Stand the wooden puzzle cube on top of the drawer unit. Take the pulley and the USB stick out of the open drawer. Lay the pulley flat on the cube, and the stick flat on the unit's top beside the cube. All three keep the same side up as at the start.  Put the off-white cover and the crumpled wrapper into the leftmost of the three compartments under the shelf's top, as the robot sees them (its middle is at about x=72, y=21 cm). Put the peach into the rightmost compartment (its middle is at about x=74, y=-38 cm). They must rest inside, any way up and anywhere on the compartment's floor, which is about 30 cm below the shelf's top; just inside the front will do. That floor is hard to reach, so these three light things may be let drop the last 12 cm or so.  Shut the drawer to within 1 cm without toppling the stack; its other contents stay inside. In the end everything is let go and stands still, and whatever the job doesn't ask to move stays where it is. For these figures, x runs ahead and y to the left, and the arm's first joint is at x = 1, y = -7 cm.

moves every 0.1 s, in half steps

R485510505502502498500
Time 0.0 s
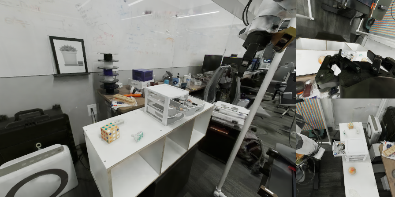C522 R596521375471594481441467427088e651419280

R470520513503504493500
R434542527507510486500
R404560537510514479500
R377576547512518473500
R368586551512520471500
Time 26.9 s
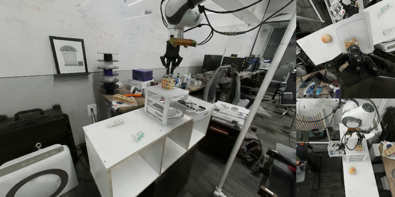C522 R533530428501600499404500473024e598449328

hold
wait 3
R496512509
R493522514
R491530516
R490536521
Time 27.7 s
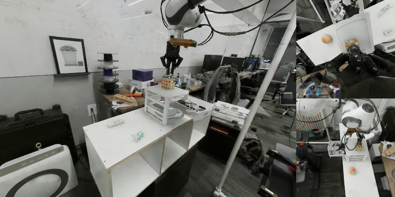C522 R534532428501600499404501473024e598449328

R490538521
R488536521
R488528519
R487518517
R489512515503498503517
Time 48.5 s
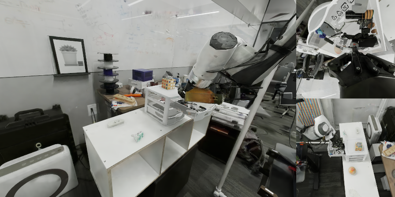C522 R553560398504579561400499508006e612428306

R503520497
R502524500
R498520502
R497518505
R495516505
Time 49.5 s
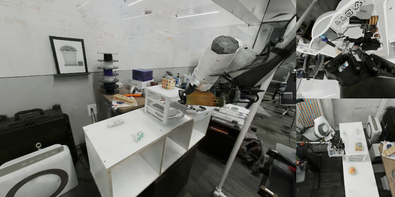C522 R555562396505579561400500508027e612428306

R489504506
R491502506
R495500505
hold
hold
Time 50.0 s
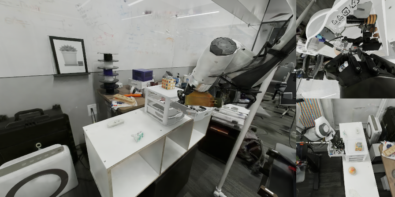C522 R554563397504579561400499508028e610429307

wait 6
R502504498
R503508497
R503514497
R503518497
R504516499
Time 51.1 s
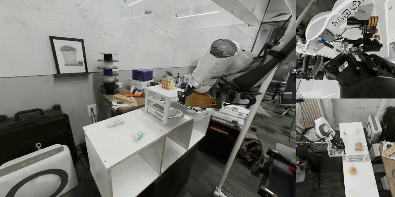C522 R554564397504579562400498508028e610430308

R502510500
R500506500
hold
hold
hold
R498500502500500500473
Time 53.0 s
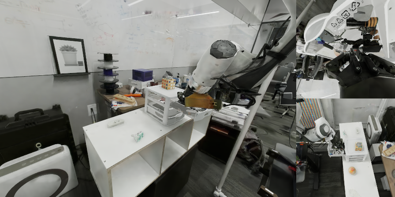C522 R554564397503579562400498508018e609430308

R515402466
R521378467
R492384493
R463402518499500494490
R429444542498500492490
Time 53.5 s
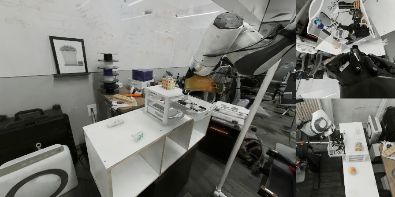C522 R550547397500579562400495507018e618424301

R403480564498500490490
R397506572500502490490
R395522574498502490490
R417526561498502490490
R439520548498502490490
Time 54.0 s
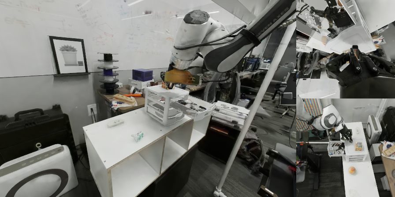C522 R531545409500579562400495507018e607431307

R468512530498502490490
R487504515498502492490
R501500506498502492490
R508498500496502493490
R510498498496502493490
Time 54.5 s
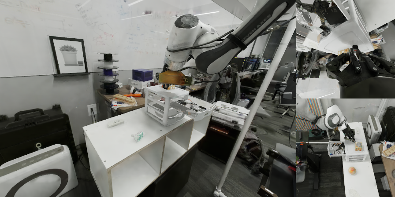C522 R527546412501578562400496506018e602434310

R510498498496502493490
R508498498497502495490
R505498497
R506498499
R504498501
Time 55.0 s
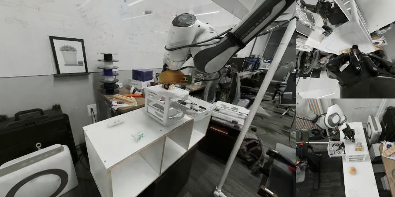C522 R527546412504579561400499507018e602434310

R504498501
hold
hold
R499498496
R499498496
hold
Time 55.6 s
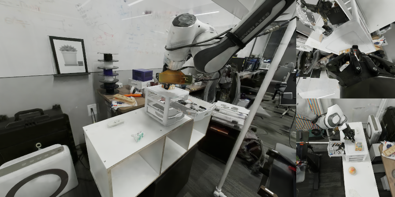C522 R528546412504579561400499507018e602434310

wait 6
R502512498
R502522498
R502528498
R500532500
R497532503
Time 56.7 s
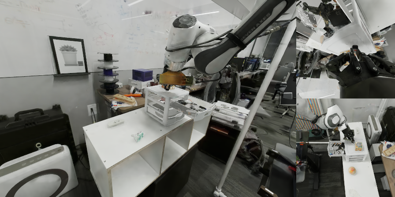C522 R529548411504580560400500508018e602434310

R495534505
R493528506
R491522506
R490516508505498503515
R490512508505498503515
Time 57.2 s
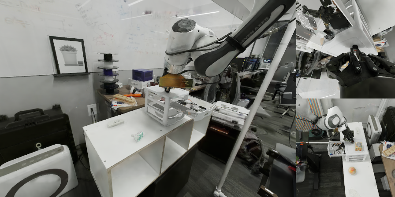C522 R529551411505580560400500508021e601435311

R490510508503498503515
R492508508502500502507
R493502506
R495502505
R495502503
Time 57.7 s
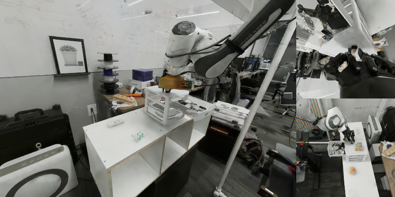C522 R528551412504579561400499508033e600436311

hold
hold
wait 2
R503486495
R505468493
R526462470491490498500
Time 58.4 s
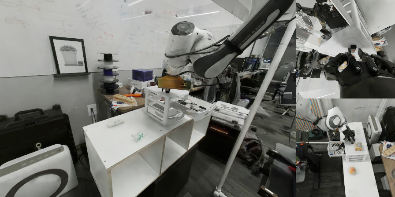C522 R527551412504579562400499507033e601436311

R548456447485480495500
R583464412474466491500
R612472386467456491500
R631478367463452490500
R639480357461448490500
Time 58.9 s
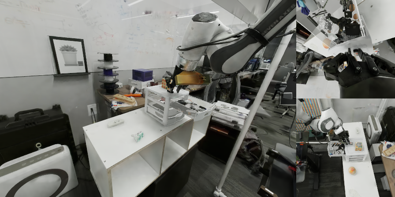C522 R539550401497587549401504487033e612428306

R638480351461446490500
R633480348463446490500
R631480349463444490500
R629480349465444491500
R628494355465444491500
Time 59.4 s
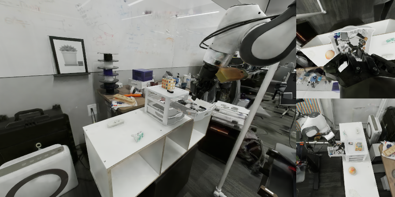C522 R561550379492596525411504456033e630421295

R625504360465446491500
R597536383474462493500
R567562404483476498500
R527562443490486500500
R494552481495490503500
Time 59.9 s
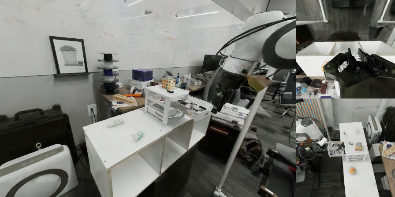C522 R575559365493599512420502441033e637419290

R471530517497492503500
R459514538498494502500
R451504558
R443498570
R439496577
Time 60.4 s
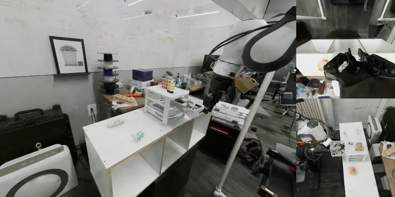C522 R569561372491599512420500440033e629421296

R437496579
R437496579496496499500
R437496577495496497500
R440498572495496497500
R443498568494496499500
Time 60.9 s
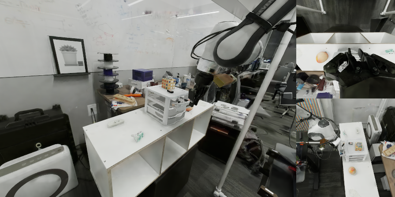C522 R558561388492599514420502440033e618425304

R454498553494496499500
R464498541494496499500
R471498529494496499500
R476496522492496500500
R484496512492496500500
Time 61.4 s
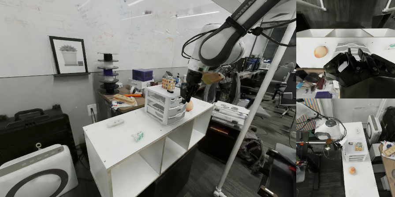C522 R552562396493599514420503440033e612429308

R491494504492496502500
R495492497492496502500
R496492493492496502500
R496490493494496501500
R496490493495496503500
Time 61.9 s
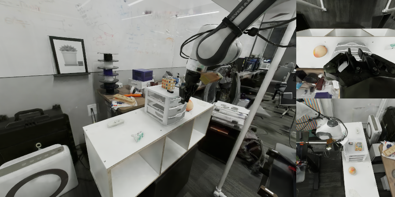C522 R551562397493599513420503440033e610430309

R497490495495496503500
R499490494
R499490496
R499492496
R499492496
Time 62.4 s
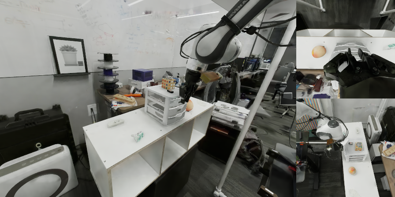C522 R551562396492599510421500438033e611430310

R499492496
R500494498
R500496498
hold
hold
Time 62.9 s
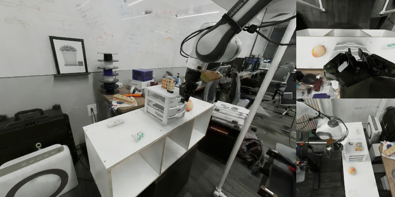C522 R551561396492599510421500438033e612430309

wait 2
R513502485
R527502472
R559514481504498507500
R591528495507496513500
R623542520511494520500
R641550537513494524500
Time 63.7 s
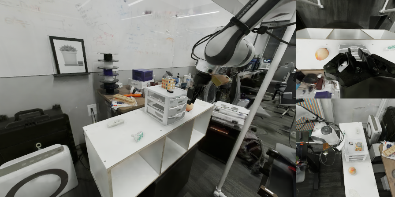C522 R562563397483598513423495437033e617428309

R609538532512494516500
R595536541512494516500
R554526531511494512500
R555534547512494516500
R548536543508496510500
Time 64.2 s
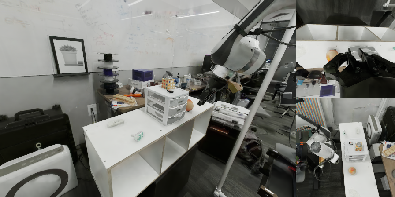C522 R578567403470594518426489434033e623428315

R545544568509494514517
R541550593512494518517
R522552622513492524534
R512558639514492528524
R492556643512492526531
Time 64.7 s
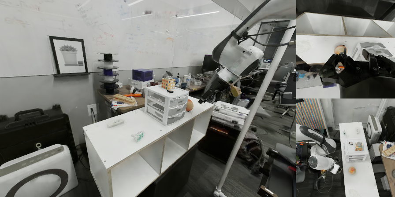C522 R585570419457587525431486429066e628434325

R480556642510492527521
R476552616507494521517
R476546589503496516508
R482540557502498510505
R486534532
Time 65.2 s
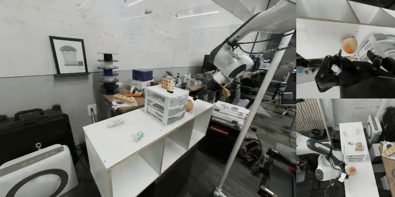C522 R582574436447580527435483426088e631443337

R491530516
R496526509
R499526506
R501526506
R503526503
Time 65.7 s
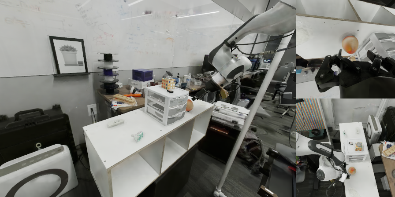C522 R581575437446580528435482426088e631445339

R503520503
R501510504
R500502502
R498496500
R500494498
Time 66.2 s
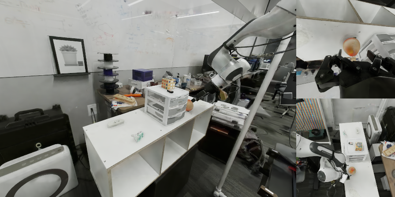C522 R582578438446580527435481426088e631447341

R500496498
R501496496
R501496496
R501496496
R501496496
R501496496
R501496496
R501496496
R501496496
R501498496
R501498494
R501500494
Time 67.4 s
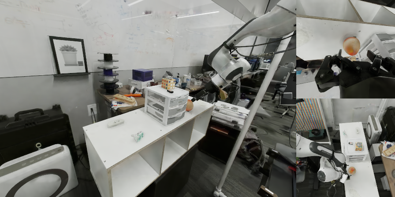C522 R582578438446580527435481426088e631447340

R501500494
hold
hold
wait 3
R492514508
R485528516
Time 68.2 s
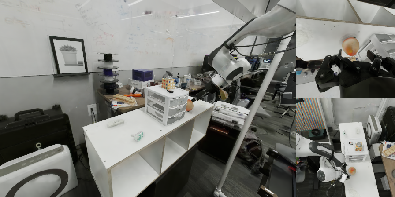C522 R581577437446580527435481426088e631447340

R476544524
R470558531
R470566539
R471568543
R475564544
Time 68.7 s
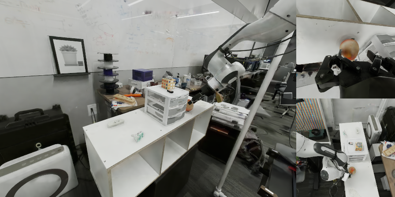C522 R576584438445580525437479426088e629451344

R479558544503504497500
R488544539503504497500
R493532534503504495500
R499524531505506495460
R502520528505506495460
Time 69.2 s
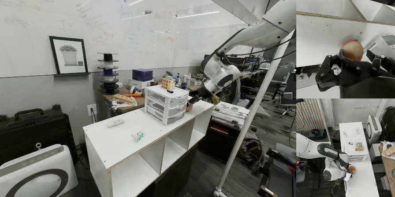C522 R574588440445580525437479425086e628455346

R504520526503504495460
R503520524503504497460
R502522520502504498460
R503522514502502498460
R504522507502502498460
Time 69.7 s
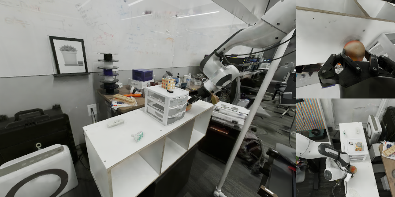C522 R574587442445579527436480426069e628456347

R503522505
R503522503
R504522501
R504522501
R508508498
R513494495
R529474483
R545456472
R566456457494510491490
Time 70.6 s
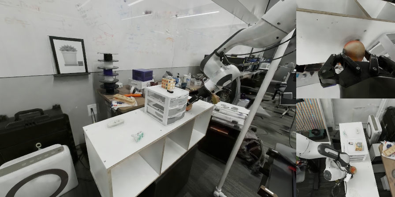C522 R576587442447580528434482427069e627455346

R580458446488516484490
R604474432478532474490
R618488421472542463490
R624500412466550458490
R625504407466552456490
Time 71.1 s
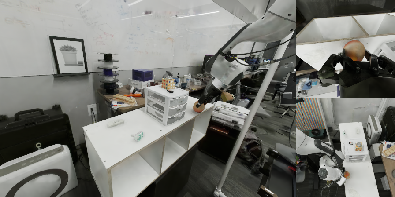C522 R596586435468591525418487445069e623448340

R614504414469550460490
R611510417472546463490
R591514427476536473490
R570514434479528480490
R543508452483518489490
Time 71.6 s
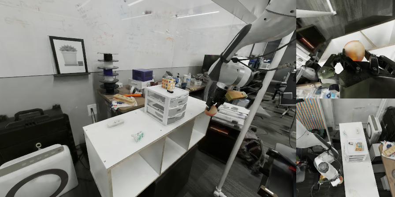C522 R612588427493598519406500467069e613445333

R525506464487510497490
R514504470490506500490
R510504471490504500490
R508504472490504500490
R508504472490504500490
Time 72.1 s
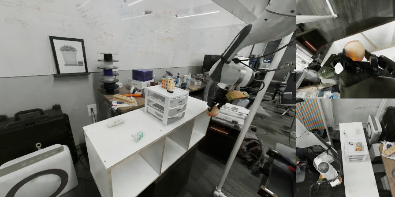C522 R613588426495598517405501469069e612445332

R505502476492502502490
R502498483
R500496490
R499492494
R500492498
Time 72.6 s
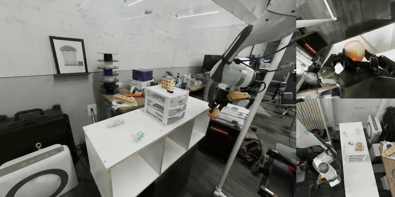C522 R614589423495599514404500470069e612444332

R500492500
R500494500
hold
hold
hold
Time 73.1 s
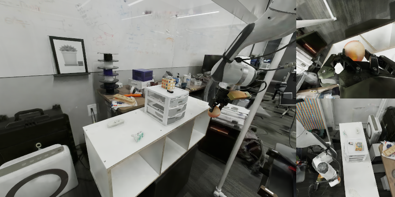C522 R614588422495599514404499471069e613443332

hold
R498504500
R496502501
R496502501
hold
hold
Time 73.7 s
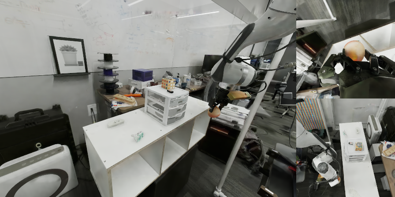C522 R614588422494599514404499471069e613443332

hold
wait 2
R508508508503500495490e497508507
R525526523506504490490e494524522
R549554545512510481490e493550544
R569592565519514475490e493582571
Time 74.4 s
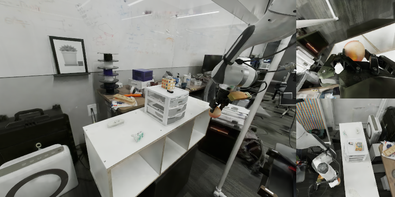C522 R618590424499599516404504471069e614446334

R575630580525516474490e496618595
R563664584530518479490e503650610
R541688577534516488490e514676614
R511700561535516503490e527690607
R482700539534514517490e540694592
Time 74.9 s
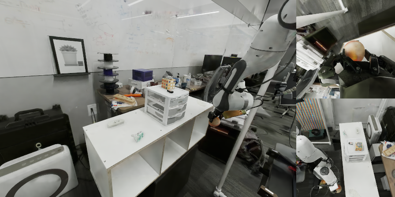C522 R627616434509594533403516481069e618467350

R459686517531514530490e549688573
R449660503527514537490e549670555
R452628494520512537490e543644536
R463588498514510528490e529608520
R473552508510508518490e512570510
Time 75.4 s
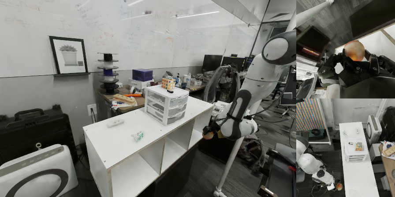C522 R621641431494590543401499488069e627491359

R479526515508504508490
R485512516507502505490
R488510513507502503490
R491512506
R492514502
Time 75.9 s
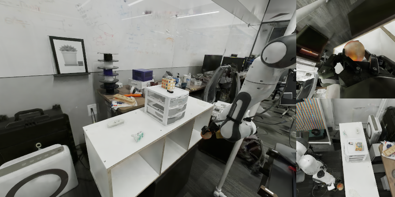C522 R619641433492589545401496490068e627493359

R494516499
R496514501
R500508502
R503502503
R505496503
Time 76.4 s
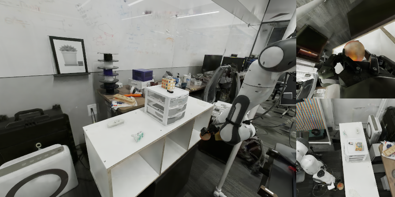C522 R618644432492588546401496490068e626496359

R505496503
R504496501
R502496498
R501498496
R499498496
R499498496
R499498496
R499498496
R499498496
R501498496
R501498496
R501498496
hold
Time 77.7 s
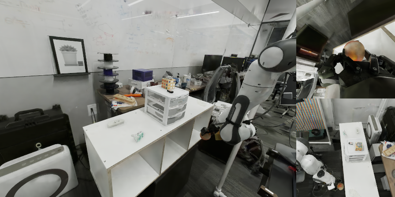C522 R618643433492588547401496490068e626496359

hold
hold
hold
hold
hold
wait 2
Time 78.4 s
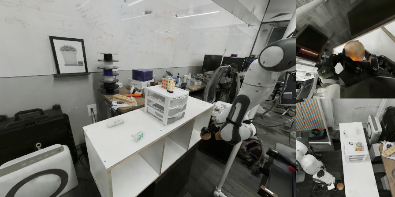C522 R618643433492588546401496490068e626496359

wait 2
R492508510
R484516522501498504490
R467530544504498507490
R452546564504498509490
R446564579507496513490
R441576588509496514490
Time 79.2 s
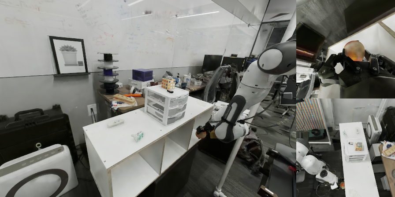C522 R611645439488587547401492489068e627501359

R445582594511496514490
R447586597512496516490
R451582595511496514490
R454576592513498514490
R470564578512500510490
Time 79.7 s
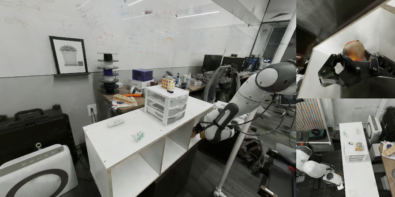C522 R599655452479585549402484487068e631519358

R481554565512498508490
R496540546511498504490
R507530533511498502490
R515524523508500498520
R514520517506498499520
